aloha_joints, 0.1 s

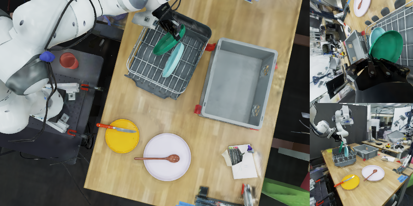R joints 31 23 22 -106 -62 117 21, 532 402 289, 60 -36 -71, -65 30 -70, 3. Camera 523 59 1207, -1 6 -100, 97 24 0
[0.534, 0.398, 0.383, -1.851, -1.085, 2.037, 0.371, 0.03]

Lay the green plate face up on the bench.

[0.482, 0.282, 0.398, -1.913, -0.930, 1.991, 0.230, 0.00]
